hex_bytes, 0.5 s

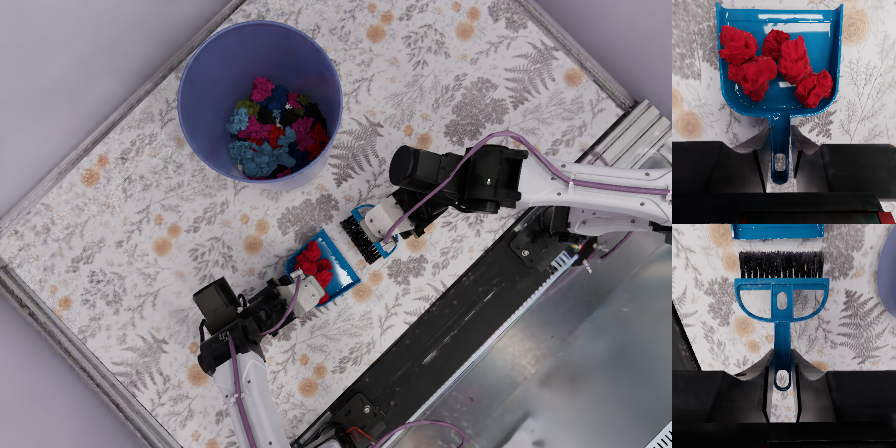R 120 854 62, -43 85 -29, -58 -2 81, 18. L -93 932 -96, 50 78 38, 60 0 -80, 21. Camera 970, 0 100 4, 100 0 0

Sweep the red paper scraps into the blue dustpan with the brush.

76F83C7B88238707E4FFFA2588A5BB8F99257E8FFF
